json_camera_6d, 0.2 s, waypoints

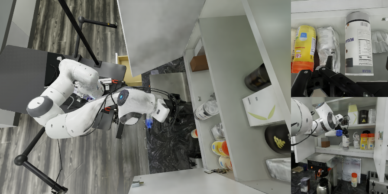R 198 72 756, 83 21 51, 4 -95 32, 88. Camera 1421, 0 -31 -95
{"arm": {"position": [0.198, 0.072, 0.756], "rotation": [-0.550, 0.244, 0.798, 0.039, -0.948, 0.317], "gripper": 0.088}}

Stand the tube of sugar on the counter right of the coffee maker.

{"arm": {"position": [0.217, 0.060, 0.765], "rotation": [-0.502, 0.283, 0.817, -0.022, -0.949, 0.315], "gripper": 0.088}}
